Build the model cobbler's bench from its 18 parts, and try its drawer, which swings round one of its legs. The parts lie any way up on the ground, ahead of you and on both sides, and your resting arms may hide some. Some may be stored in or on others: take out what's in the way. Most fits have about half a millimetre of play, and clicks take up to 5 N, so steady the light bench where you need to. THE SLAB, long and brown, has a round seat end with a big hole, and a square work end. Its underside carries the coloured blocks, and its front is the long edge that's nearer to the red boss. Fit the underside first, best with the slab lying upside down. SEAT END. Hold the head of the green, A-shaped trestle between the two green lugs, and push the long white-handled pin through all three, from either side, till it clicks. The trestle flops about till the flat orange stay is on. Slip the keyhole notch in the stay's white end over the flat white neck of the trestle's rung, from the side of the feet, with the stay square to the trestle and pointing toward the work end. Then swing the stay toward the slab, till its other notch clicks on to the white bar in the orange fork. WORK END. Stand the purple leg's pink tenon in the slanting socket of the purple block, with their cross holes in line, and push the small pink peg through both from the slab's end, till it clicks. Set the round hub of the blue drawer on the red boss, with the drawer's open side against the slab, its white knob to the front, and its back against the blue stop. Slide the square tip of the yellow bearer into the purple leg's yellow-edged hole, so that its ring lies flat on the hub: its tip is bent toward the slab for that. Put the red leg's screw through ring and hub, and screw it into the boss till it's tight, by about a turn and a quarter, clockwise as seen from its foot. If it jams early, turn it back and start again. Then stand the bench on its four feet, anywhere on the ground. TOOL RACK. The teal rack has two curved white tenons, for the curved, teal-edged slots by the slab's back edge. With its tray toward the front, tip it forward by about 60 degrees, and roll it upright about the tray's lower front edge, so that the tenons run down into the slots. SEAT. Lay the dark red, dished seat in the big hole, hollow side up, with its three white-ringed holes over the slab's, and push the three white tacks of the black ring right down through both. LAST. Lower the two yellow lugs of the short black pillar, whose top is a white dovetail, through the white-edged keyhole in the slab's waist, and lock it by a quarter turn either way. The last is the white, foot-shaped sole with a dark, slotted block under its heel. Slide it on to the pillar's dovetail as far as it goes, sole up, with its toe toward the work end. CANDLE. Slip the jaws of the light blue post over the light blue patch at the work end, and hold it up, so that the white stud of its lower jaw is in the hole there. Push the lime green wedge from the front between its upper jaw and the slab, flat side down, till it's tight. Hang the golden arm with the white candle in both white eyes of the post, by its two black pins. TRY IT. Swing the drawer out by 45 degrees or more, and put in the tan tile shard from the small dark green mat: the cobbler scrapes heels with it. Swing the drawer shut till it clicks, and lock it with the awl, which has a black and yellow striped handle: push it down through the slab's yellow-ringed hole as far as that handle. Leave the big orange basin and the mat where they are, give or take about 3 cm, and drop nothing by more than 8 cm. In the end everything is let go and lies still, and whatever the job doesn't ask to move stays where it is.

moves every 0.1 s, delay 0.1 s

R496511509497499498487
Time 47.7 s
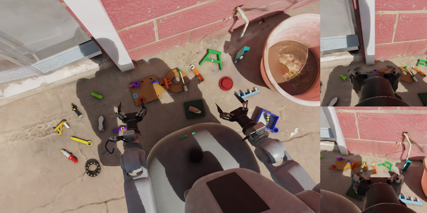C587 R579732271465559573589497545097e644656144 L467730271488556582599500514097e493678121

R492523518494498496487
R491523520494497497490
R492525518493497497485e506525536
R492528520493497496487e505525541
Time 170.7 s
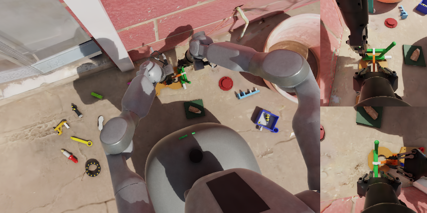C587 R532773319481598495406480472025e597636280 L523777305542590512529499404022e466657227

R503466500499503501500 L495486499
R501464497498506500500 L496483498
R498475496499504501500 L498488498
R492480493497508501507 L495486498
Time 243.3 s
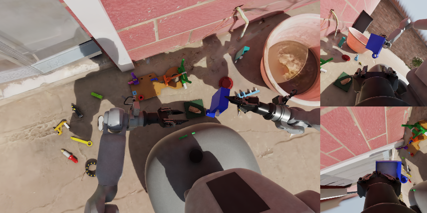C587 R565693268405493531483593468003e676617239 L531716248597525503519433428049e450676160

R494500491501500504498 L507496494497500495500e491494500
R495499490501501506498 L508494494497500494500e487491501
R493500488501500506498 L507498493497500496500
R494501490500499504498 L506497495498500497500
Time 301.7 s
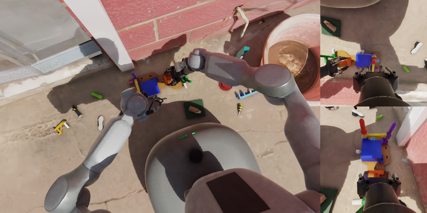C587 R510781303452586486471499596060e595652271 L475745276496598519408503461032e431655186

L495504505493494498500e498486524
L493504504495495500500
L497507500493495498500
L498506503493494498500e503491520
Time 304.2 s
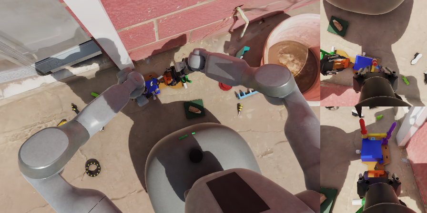C587 R510781303452586486471499596060e595652271 L476749278501600500414501448032e434613225

L491498501e524462526
L491498502e527464526
L492498502e530466526
L491498503e533468525
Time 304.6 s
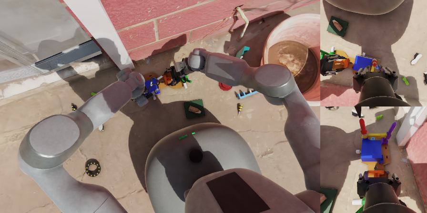C587 R510781303452586486471499596060e595652271 L476749277501600499414500448032e441603232

L491497503e530472521
L492497503
L494498503
L498499502
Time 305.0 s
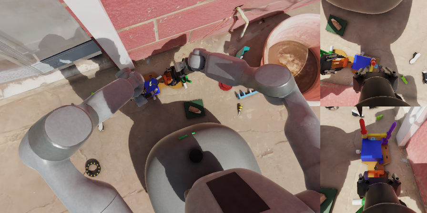C587 R510781303452586486471499596060e595652271 L474749278500600500415500448032e448597237

L499499502
L499499502
hold
hold
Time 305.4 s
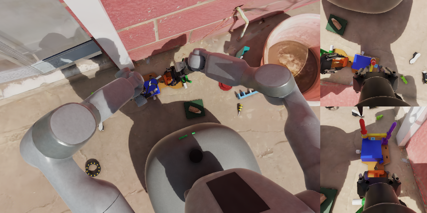C587 R510781303452586486471499596060e595652271 L474749278500600500415500448032e450595239

hold
hold
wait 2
L500499500500479500500
L500500500500458500500
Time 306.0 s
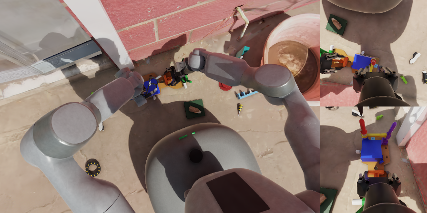C587 R510781303452586486471499596060e595652271 L474748278500600500418500442032e449596238

L501501499500452499500
L502501499500452499500
L502500500500451499500
L503500499500451499500
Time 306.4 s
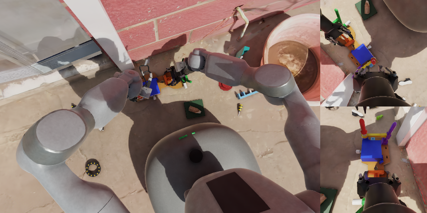C587 R510781303452586486471499596060e595652271 L473748278499600500475500403032e443600234

L503501500500452499500
L504501500500452499500
L503500500500451499500
L503500500501451499500e510485511
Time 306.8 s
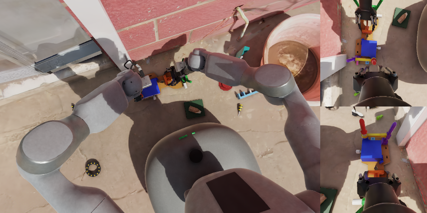C587 R510781303452586486471499596060e595652271 L475749277501600500552499415032e437607229

L497499501500449502500e514481514
L494500498499444502500e504493504
L495500497499440502500e498502498
L496500496499438501500
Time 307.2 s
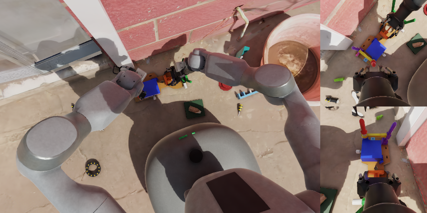C587 R510781303452586486471499596060e595652271 L475748279501600501589500454032e439605231

L498510494498458500500
L500518492498480500500e508507507
L500514497500496500500e513498512
L499510501
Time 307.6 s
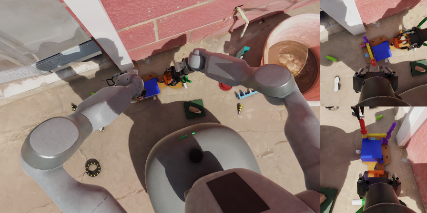C587 R510781303452586486471499596060e595652271 L475752277500600500600500498032e439608231

L497511502
L500513500
L500511498e511500509
L500508499e513496511
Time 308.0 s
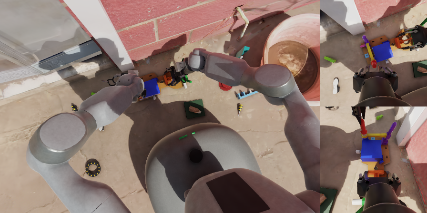C587 R510781303452586486471499596060e595652271 L474757278500600500600500498032e442609233

L498507500
L498507501
L500508500
L500507499e508501506
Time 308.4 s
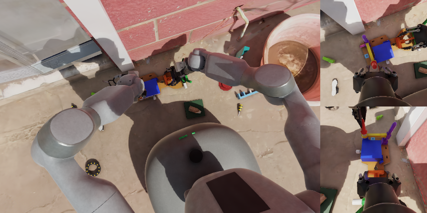C587 R510781303452586486471499596060e595652271 L474759278500600500600500498032e446608236

L500504500e507498505
hold
L500500501500499500468
L500500500500499500468
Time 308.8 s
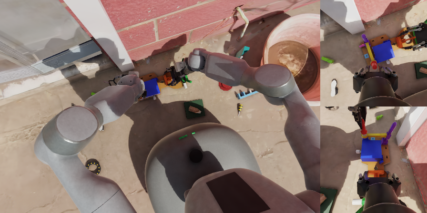C587 R510781303452586486471499596060e595652271 L474761278500600500600500498026e447609237

L500500500500500500480
L500500500500500500483
L500500500500500500483
L500500500500500500483
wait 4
L500500500500516500490
L500501500500532500490
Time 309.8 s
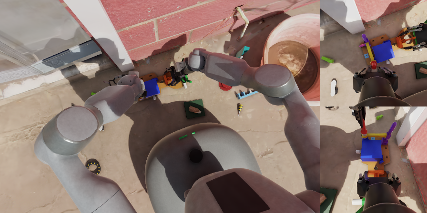C587 R510781303452586486471499596060e595652271 L474761278500600500599500488018e448608238

L500501500500536500490
L500501500500536500490
L501501500500536500490e520490513
L501500500500536500490e520491512
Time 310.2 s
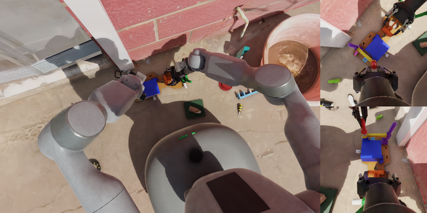C587 R510781303452586486471499596060e595652271 L474761278500600500583500444018e453605241

L500500500500537500490
L500501500500537500490
L501501500499537500490
L501500500499536500490e502500501
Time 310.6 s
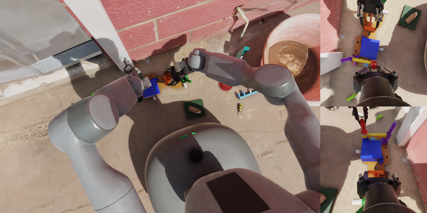C587 R510781303452586486471499596060e595652271 L474761278500600500534500406018e460602245

L501500499500536500490e495502498
L501501499500535499490
L501501499500536499490
L501501499500537500490e502500501
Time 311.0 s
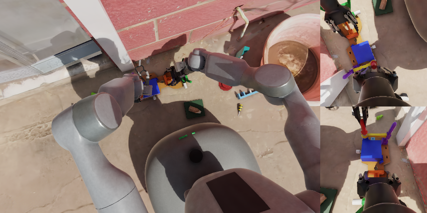C587 R510781303452586486471499596060e595652271 L473761278500600500481500402018e462602246

L501501499500537500490e496502498
L502501499499535499490
L501501499499535500490
L501500499500536500490e500500500
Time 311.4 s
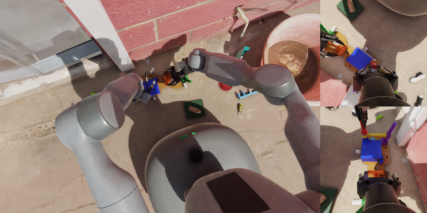C587 R510781303452586486471499596060e595652271 L474761278500600500437500422018e463602246

L500500498500537500490e493501497
L501501498500535499490
L501501499500536500490
L501500499499537500490e499501500
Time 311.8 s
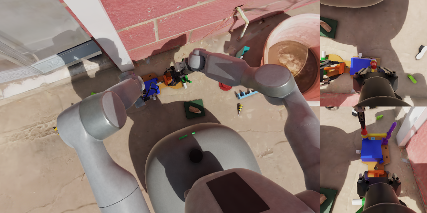C587 R509781303452586486471499596060e595652271 L474762278500600500406500467018e464601247

L500500499499536500490e493502497
L501501499500535499490
L501501499500535500490
L500500499500536500490e499500500
